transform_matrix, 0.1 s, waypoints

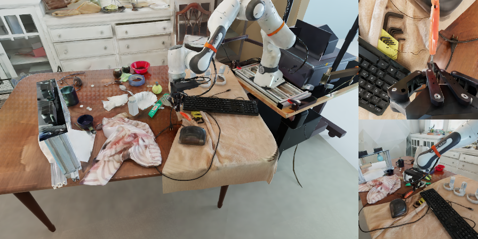R 719 53 56, 9 24 -97, 99 3 10, 5. Camera 1190 938 877, -36 -65 -67, -88 47 1
matrix: -0.055 0.995 0.085 0.719 0.971 0.034 0.237 0.053 0.232 0.096 -0.968 0.056; gripper: 0.005

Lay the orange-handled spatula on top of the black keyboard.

matrix: -0.145 0.987 0.070 0.710 0.911 0.105 0.399 0.099 0.386 0.121 -0.914 0.076; gripper: 0.000
